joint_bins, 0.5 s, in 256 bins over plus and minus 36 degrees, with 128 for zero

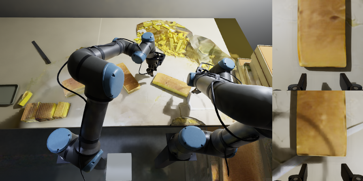R joints -101 -90 -135 -41 103 -72, 371 -464 65, 12 22 -97, 88 -48 0, 58. L joints -119 -127 -83 -60 76 89, 515 -191 63, -13 -23 -96, -88 47 1, 58. Camera -187 -28 988, 51 -3 -86, -2 -100 2

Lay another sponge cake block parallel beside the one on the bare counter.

128 120 124 139 128 128 170 128 124 126 134 128 128 168
